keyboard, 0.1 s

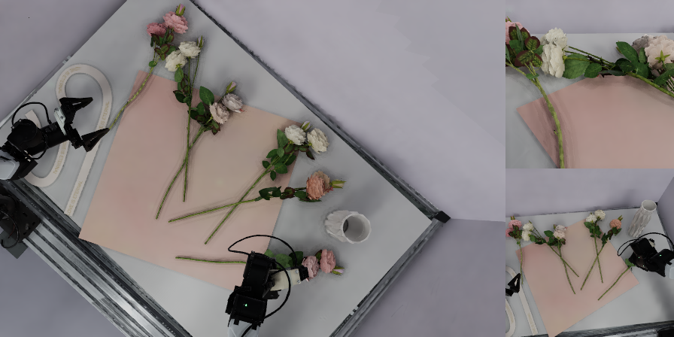R 55 1258 -162, 36 90 24, -20 -17 96, 40. L -421 1241 243, 85 24 46, 50 -12 -86, 95. Camera 1350, 0 100 8, 100 0 0

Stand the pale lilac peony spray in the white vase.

R> a5 f1 w4 k1 e2 j2 x1
